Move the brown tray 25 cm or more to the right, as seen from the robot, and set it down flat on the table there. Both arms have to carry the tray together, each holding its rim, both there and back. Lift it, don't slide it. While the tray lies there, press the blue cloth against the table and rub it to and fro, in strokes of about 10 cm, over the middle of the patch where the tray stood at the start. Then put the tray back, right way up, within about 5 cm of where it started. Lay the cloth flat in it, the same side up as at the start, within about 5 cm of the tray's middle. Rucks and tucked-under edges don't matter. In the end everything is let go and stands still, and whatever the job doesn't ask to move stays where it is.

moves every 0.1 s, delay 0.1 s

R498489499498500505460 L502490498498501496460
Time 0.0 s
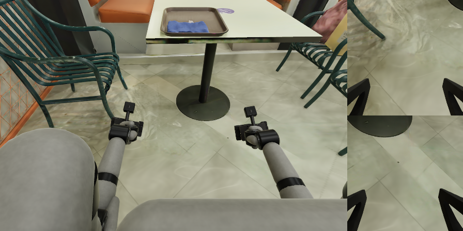C546 R591660382514567573598478502089e580605266 L450657385487566574598522497089e459604268

R495478497495499509460 L503479497496501491460
R495464497494498514460 L504465497494502486460
R496457497494498516475 L502459496493502484475
R495454496493498517491 L504453498493503483491
R492454496493498517500 L506453498493503483500
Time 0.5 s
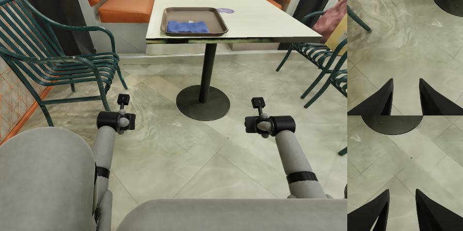C546 R589647380498575566600500503031e583603267 L452645382503575566600501494030e456602269

R492453497493498517500 L506454497493503483500
R492453497493498518500 L507454497493503483500
R489453497493498519500 L507453496493503483500
R487452497493498519500 L508452497493503483500
R486451497494497518500 L509452497493503483500
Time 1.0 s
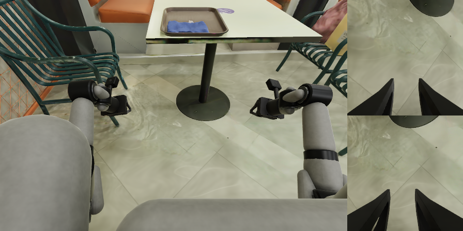C546 R586625377472579555595532503030e586597275 L455624378529579554595470492030e452595277

R488452496494498516500 L510452497493503483500
R494450493497496509500e523470508 L506448491495501490500
R499464494498499504500e509472502 L499460493497500496500e480465499
R502480497497502499500 L499473498
R494472496500499500500 L504466496
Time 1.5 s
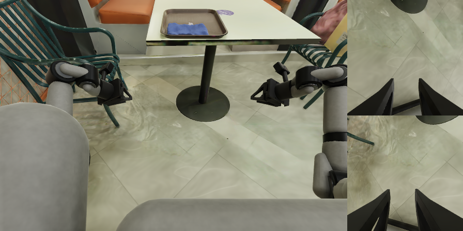C546 R578609374455574550587549505030e589590279 L457610374546576547587452492030e441587280

R491475494498500500500 L504472495
R489463495503497500500 L512461494
R491472495501499500500 L510474493
R493482495497502499500 L503483496
R491474495500498500500 L508473493
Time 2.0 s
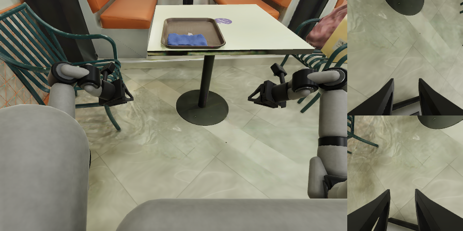C546 R576609375456573552587549505030e587592280 L460609375546575547588453491030e443588282

R490475494499498501500 L506476493
R493482495497501499500 L503481498
R490472495501499500500 L509470495
R489475495500499501500 L506475493
R492482496497501500500 L503482497
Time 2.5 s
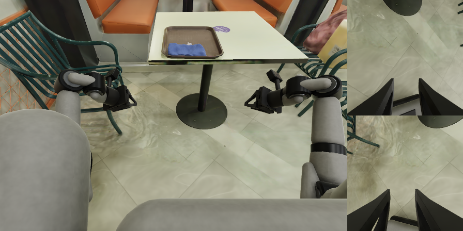C546 R573611371457574552587549504030e583593276 L461611372546576547588453491030e444588278

R490473495500498500500 L508471494
R489476495499498500500 L506476492
R493482496497501499500 L503483497
R490472495500499500500 L509471495
R489475493497500500500 L506476492
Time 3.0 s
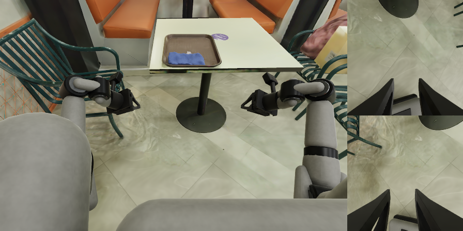C546 R573615369457574552588548503030e583597273 L468616368546575547588453491030e450593274

R487463494503497501500 L509461494503501499500
R489472495500498500500 L508470495500500499500
R492482495496501499500 L504483496
R490476495499499500500 L505476494
R490478493496500501500 L506479493
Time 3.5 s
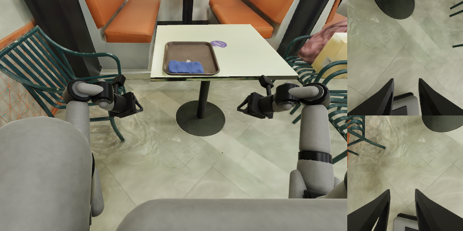C546 R565617372457574552588548505030e576599276 L466617370546575548587452491030e449596276

R488466495502498501500 L508467494502501500500
R490474496500499500500 L506475495500499501500
R493484496496501499500 L504485496
R497494497495501499500 L501494498
R496496497 L499498497
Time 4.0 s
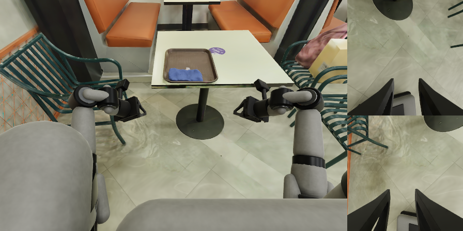C546 R559623370457574551588548503030e570605274 L466623368546575548588453490030e448602274

R497499497
R497501497
R497501498
R499500498
hold
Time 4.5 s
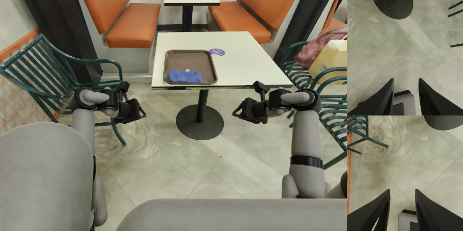C546 R562622369457575550588548503030e573601274 L469622367545575548588453491030e451599272

Le502500502
Le503501503
hold
hold
hold
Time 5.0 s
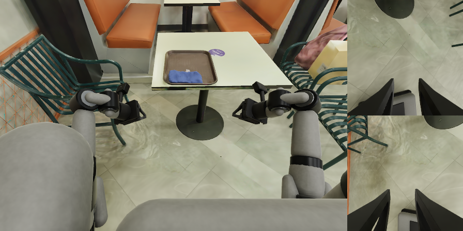C546 R562622369457575550588548503030e573601274 L469623367545576548588453492030e451599272

B505499501
B510498502
B515498502
B518497501
B519496501
B519496501
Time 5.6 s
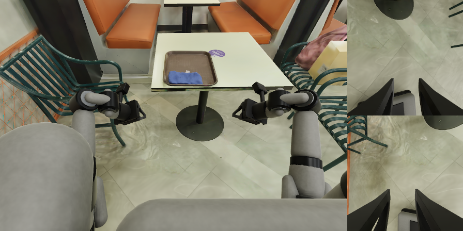C545 R563621372457576549588548503030e574600276 L470621370545576548588453492030e452597274

B519496501
B518496501
B518496501
B518496501
B518496502
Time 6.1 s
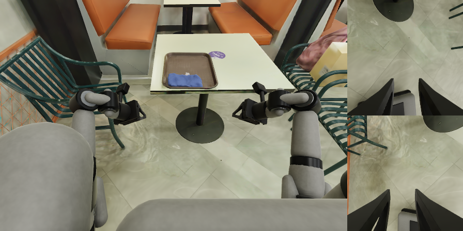C546 R562624367457576550588548502030e573603272 L469625366545576547588453491030e451601271

B519496502
B519496502
B519496501
B519496501
B519496501
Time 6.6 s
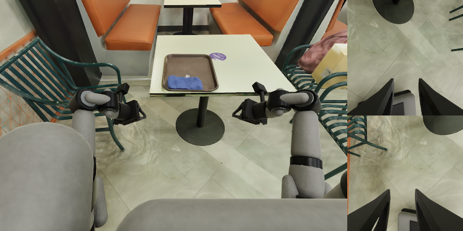C546 R560625372457576550588548502030e571603277 L467625371545576547588453491030e449601276

B519495502
B518495502
B518495502
B518496501
B519496501
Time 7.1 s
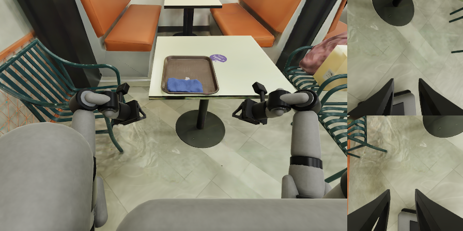C546 R560625368458576550588548501030e570604273 L467626368546576547588453491030e448602273

B519496501
B519496502
B519496502
B518496502
B518496501
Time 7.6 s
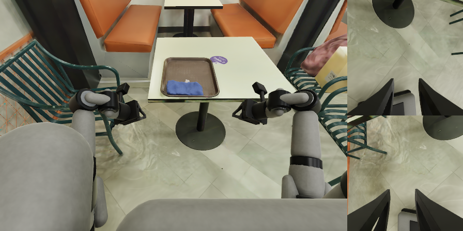C545 R563624368458576550588548502030e573603273 L470625367545576547588453491030e451601272

B518496501
B519496501
B519496501
B519496502
B519496502
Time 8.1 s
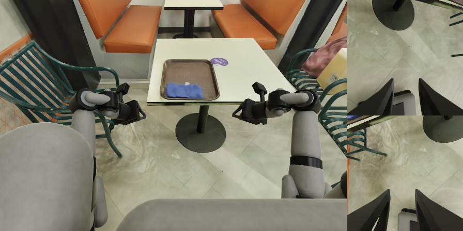C546 R563624367457576550588548502030e573603272 L469625366545576547588453491030e451601271

B519496502
B518496501
B518496501
B518496501
B519496501
